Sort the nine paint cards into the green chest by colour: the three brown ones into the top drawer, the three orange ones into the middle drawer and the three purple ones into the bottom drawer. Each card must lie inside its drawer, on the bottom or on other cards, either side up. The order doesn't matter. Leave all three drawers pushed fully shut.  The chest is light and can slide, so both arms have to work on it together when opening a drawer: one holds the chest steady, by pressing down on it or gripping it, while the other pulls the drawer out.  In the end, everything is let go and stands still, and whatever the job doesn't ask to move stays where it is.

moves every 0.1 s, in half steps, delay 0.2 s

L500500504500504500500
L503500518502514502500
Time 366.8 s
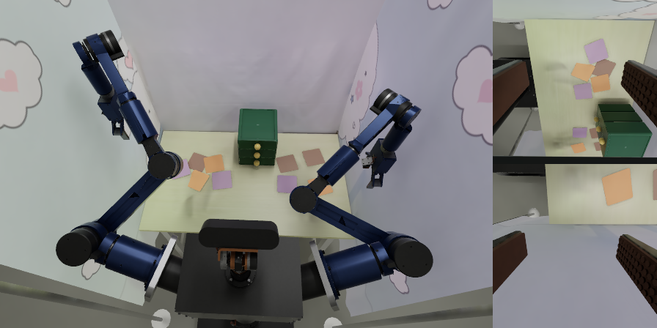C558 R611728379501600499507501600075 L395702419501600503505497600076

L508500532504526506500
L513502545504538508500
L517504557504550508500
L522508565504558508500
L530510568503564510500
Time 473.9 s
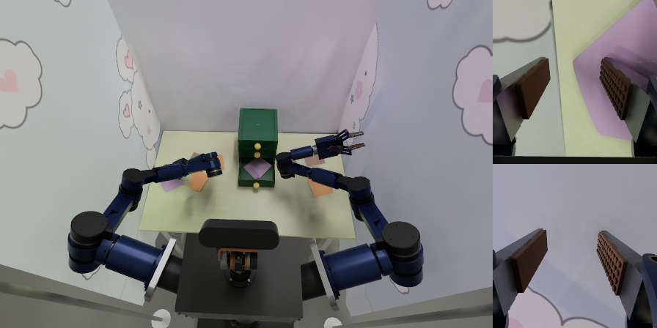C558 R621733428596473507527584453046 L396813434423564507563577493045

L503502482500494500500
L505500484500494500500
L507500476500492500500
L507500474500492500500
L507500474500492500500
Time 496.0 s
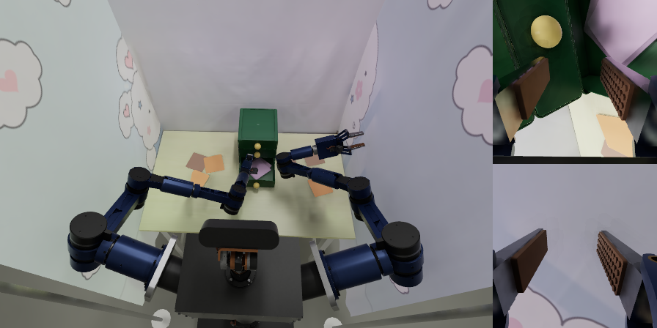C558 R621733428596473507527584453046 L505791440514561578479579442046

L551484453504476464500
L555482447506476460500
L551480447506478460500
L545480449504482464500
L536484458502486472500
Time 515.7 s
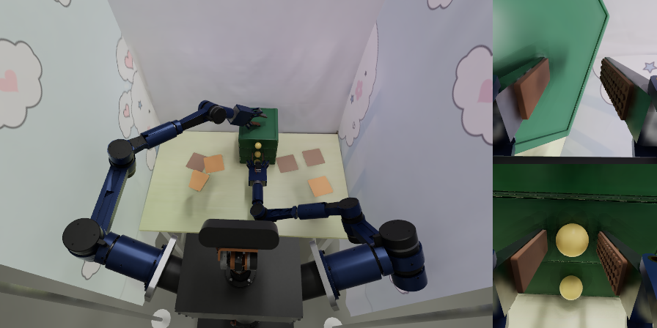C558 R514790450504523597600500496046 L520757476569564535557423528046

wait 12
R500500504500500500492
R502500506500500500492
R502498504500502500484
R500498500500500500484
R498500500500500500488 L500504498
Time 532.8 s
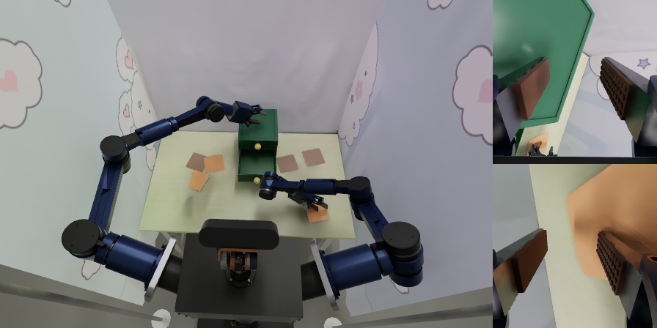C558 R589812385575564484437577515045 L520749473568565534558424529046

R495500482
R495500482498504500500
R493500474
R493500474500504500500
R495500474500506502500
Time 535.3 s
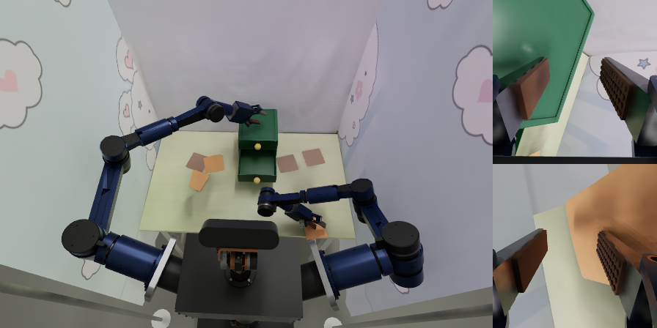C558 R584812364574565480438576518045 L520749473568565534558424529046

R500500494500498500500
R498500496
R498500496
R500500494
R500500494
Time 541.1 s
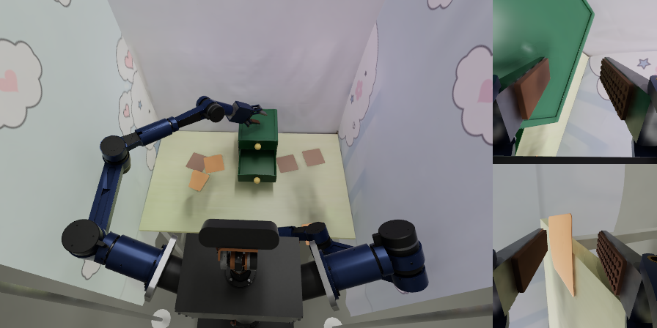C558 R563818350590543497457590502045 L520749473568565534558424529046

R528502498
R530500500
R528500500
R528500500
R520502501
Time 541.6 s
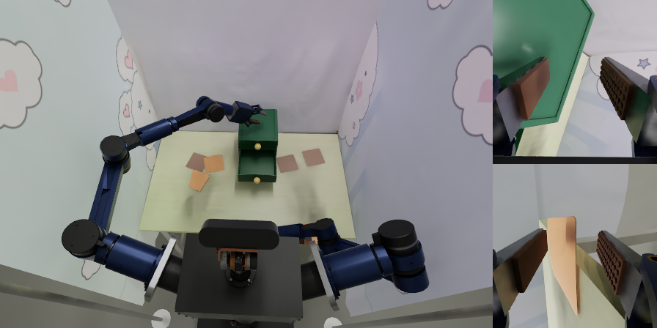C558 R569819350590543498457590502045 L520749473568565534558424529046

R518502501
R518500499
R510496499500500500495
R504494500500500500495
R502490502500500500489
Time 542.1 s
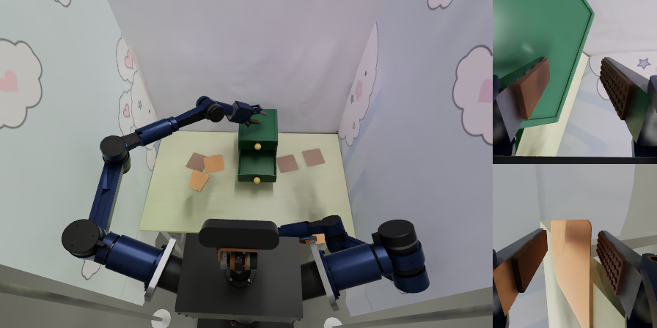C558 R574819350590543498457590501045 L520749473568565534558424529046

R502488502500500500489
R502486500502500500489
R502484500502500500489
R504482502500500500489
R506482502500500500489
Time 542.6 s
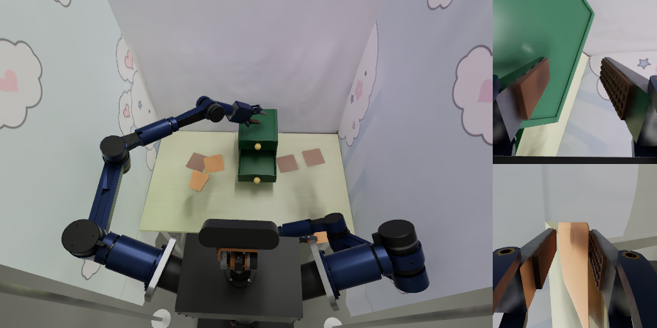C558 R575816349590543498457590502027 L520749473568565534558424529046

R506484502500500500490
R506484502500500500491
R504478502500500500493
R502474500500500500495
R500472502
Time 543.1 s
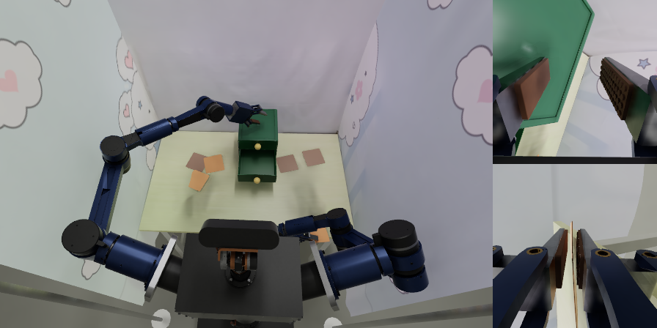C558 R576811349590543497457590501006 L520749473568565534558424529046

R500472502
R500474502
R500486502
hold
hold
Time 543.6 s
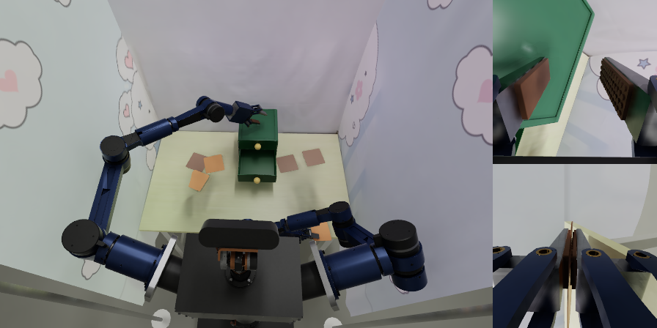C558 R576804349590543497457590501001 L520749473568565534558424529046

hold
R498498508500496500500
R494494528500490502500
R487488555502482506500
R480480579504472506500
R473470598504466504500
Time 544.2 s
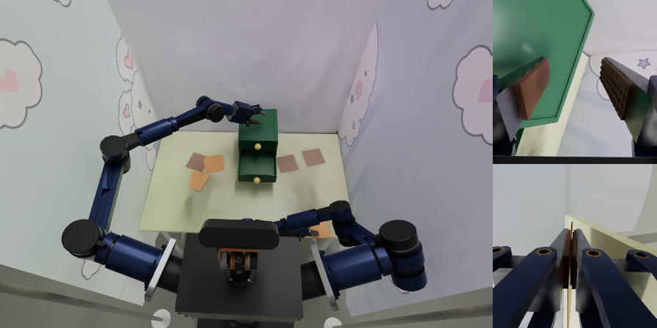C558 R576803354590544503456590499001 L520749473568565534558424529046

R464456610506460504500
R456442617508456502500
R452428613510456497500
R448416605510458493500
R447410595511460489500
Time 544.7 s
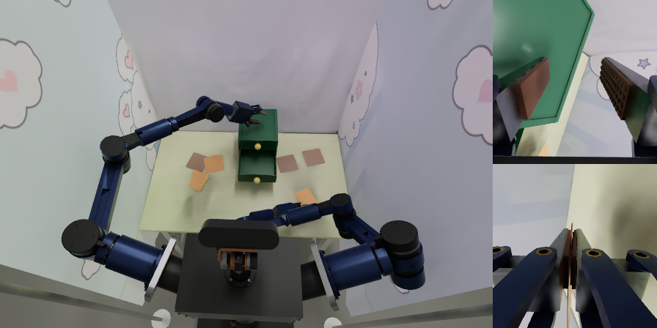C558 R566791383581545537457589487001 L520749473568565534558424529046

R449408583513464489500
R454414565511468489500
R461422548511474489500
R472440534510482491500
R485466517506490494500
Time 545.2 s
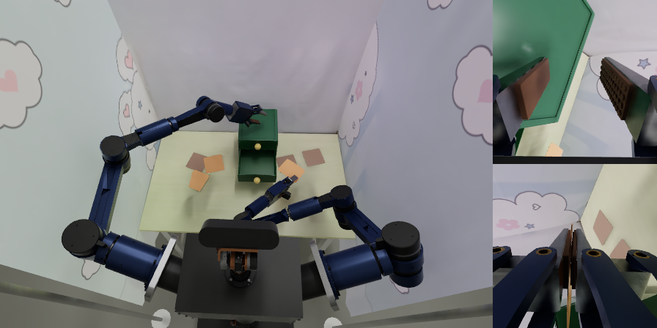C558 R552767405566532568472594483001 L520749473568565534558424529046

R494488506
hold
hold
hold
hold
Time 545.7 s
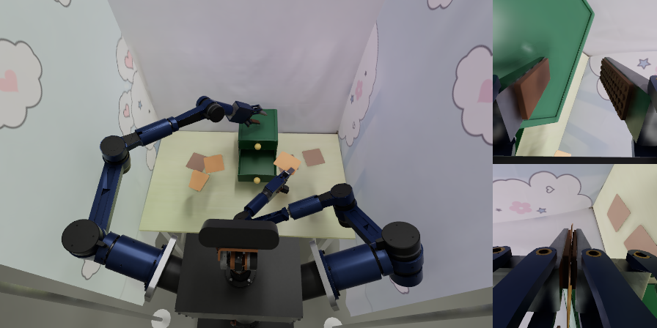C558 R549760409563527573476596485001 L520749473568565534558424529046

R496502504496498500500
R487508515490488497500
R473514528486476493500
R460516536481468489500
R450516539477460485500
R442514537477454481500
R438508534481452479500
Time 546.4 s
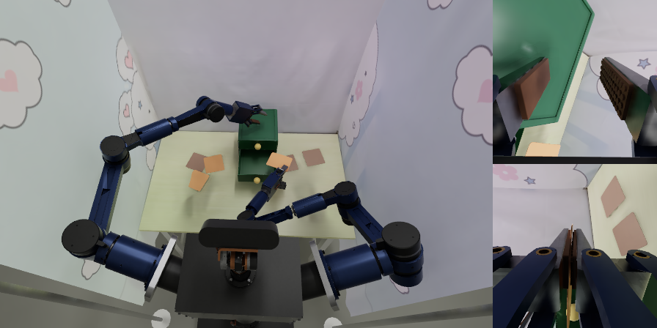C558 R541764415548534581489594467001 L520749473568565534558424529046

R437504526485450479500
R441498517487454481500
R448496509491462482500
R460494506497470486500
R476496501498482492500
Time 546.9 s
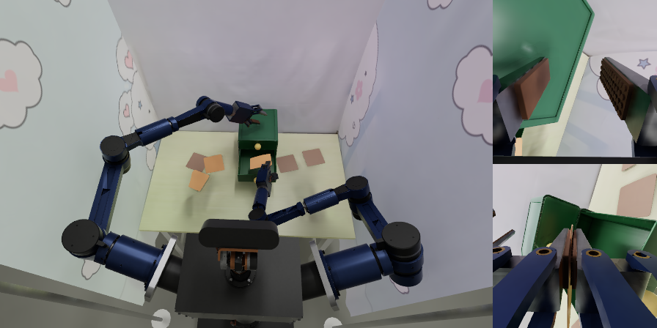C558 R524765422516542589526586455001 L520749473568565534558424529046

R494498500500494496500
hold
hold
hold
hold
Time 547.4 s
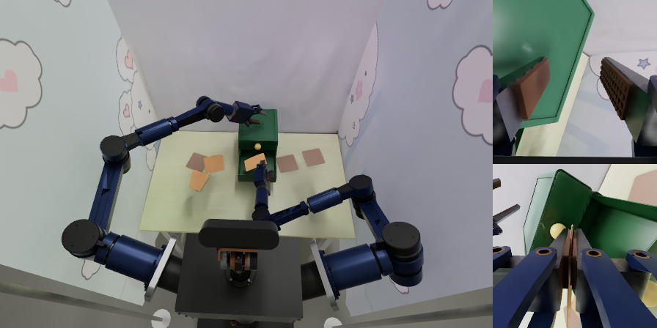C558 R519765422507542590536583458001 L520749473568565534558424529046

R501508510498500500500
R503516518496502500500
R505516522496502498500
R503516522496500498500
R503508514
R505508514498502500500
R503516518496502500500
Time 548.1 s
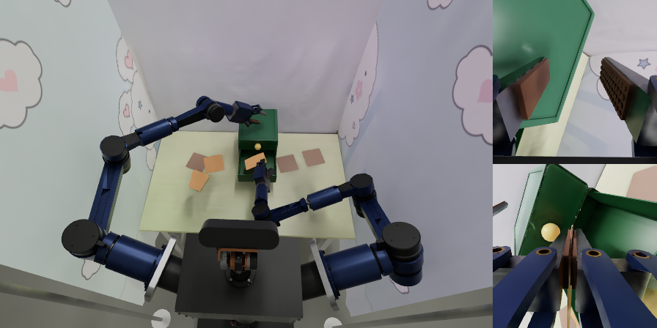C558 R519768426508545589536582455001 L520749473568565534558424529046

R505516520496500498500
R505516522496500498500
R503510514
R503510512496502500500
R503516518
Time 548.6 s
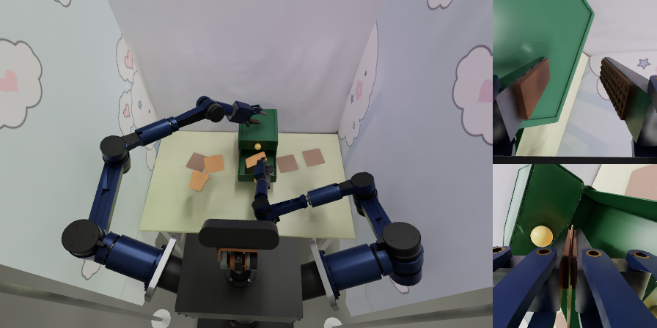C558 R520772431509548587536580452001 L520749473568565534558424529046

R503516522496500500500
R503518522494500500500
R503516522496500500500
R503516522496500500500
R505516522494500500500
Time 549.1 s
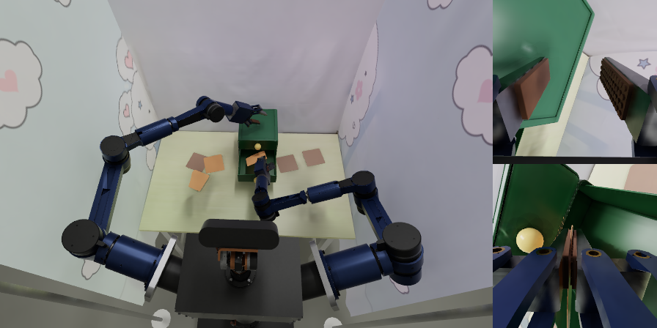C558 R521777436509552585536578448001 L520749473568565534558424529046

R503510514
R503508510
R503510512
R502506506500500500540
R500502500500500500540
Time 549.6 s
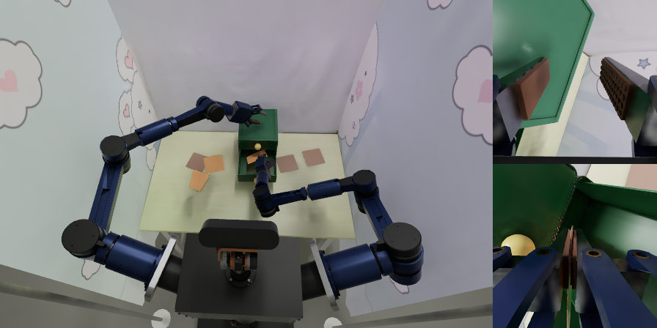C558 R522780441509555583536576446001 L520749473568565534558424529046

R500500500500500500533
R500500500500500500514
R500500500500500500505
hold
hold
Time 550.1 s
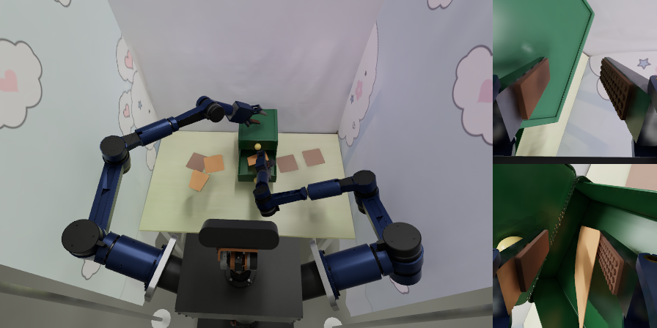C558 R522781441509555583536576446043 L520749473568565534558424529046

hold
R500494492
R497488482
R497486480
R497486480
R497486478
R497486478
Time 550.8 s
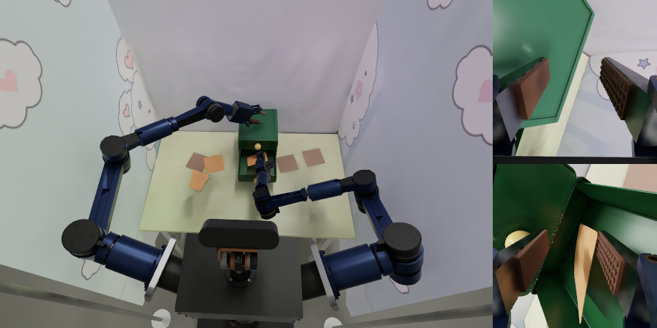C558 R521778438509555583536576446044 L520749473568565534558424529046

R497480486504500500509
R498474494508500500509
R498478494508500500506
R500484494506500500494
R498486496506500500495
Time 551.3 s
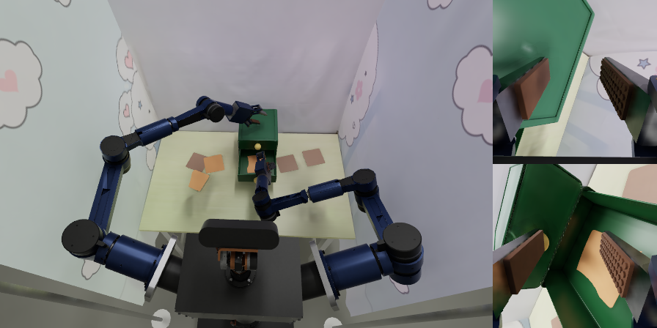C558 R521773434510551585536578449051 L520749473568565534558424529046

R500492498504500500495
hold
hold
hold
hold
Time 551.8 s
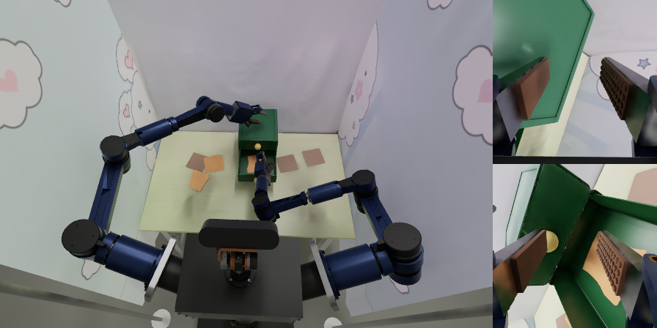C558 R521771433509548587537580452046 L520749473568565534558424529046

R517490519506506498500
R562460567519518489500
R616420610535532478500
R661384621546544471500
R684360604554552467500
R684348572554554465500
R660358533546548467500
